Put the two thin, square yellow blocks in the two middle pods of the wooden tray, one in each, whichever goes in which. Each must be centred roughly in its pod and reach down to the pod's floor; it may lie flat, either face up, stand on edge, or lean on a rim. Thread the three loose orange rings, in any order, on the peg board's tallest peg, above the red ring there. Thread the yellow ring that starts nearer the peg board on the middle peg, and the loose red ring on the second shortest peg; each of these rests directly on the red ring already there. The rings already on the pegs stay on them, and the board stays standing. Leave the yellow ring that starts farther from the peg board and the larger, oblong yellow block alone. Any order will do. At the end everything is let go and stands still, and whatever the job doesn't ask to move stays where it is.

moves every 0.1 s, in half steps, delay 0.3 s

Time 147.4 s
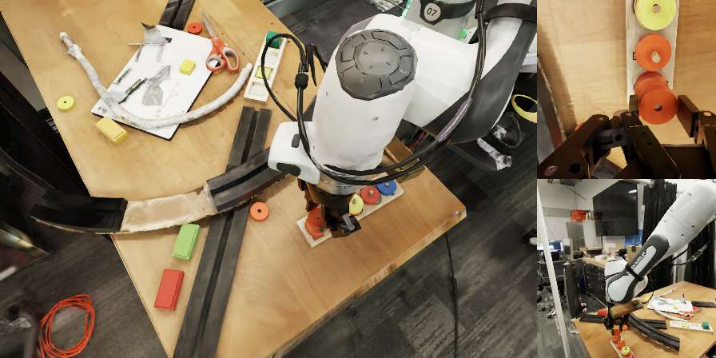C562 R523643306500600499549499413036e576512390

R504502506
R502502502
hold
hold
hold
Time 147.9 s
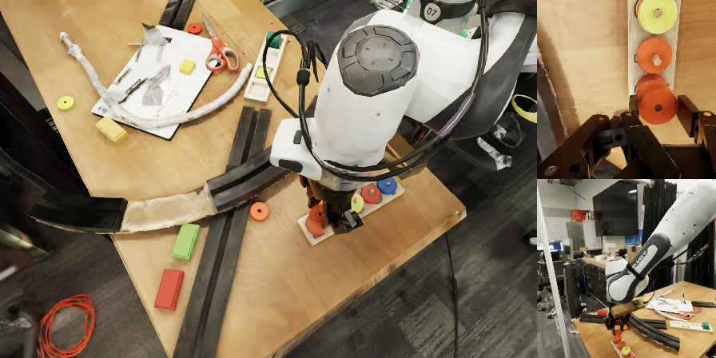C562 R524643307500600500549500413036e576511391

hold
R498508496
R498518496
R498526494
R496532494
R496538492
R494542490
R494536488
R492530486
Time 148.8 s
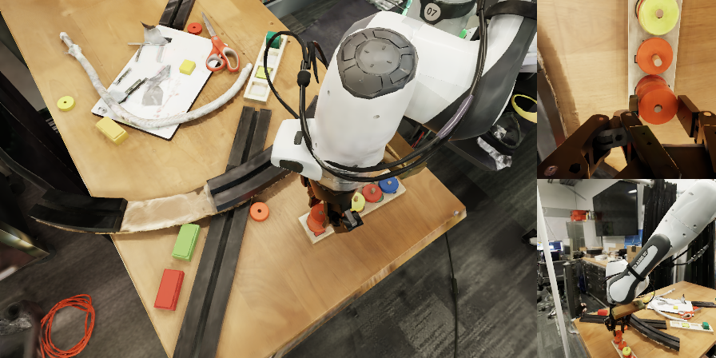C562 R525644308501600501549500413036e576511390

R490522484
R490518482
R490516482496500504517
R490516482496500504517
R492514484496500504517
